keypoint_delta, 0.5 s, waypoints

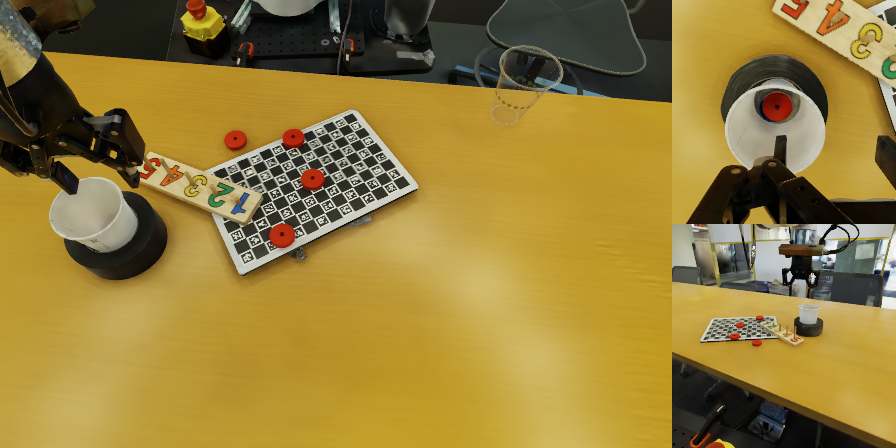R -267 391 248, 2 100 -1, 99 -2 11, 64. Camera 543, 1 90 45, 100 -1 0

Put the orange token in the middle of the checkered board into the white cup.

R700561577502499485487503517
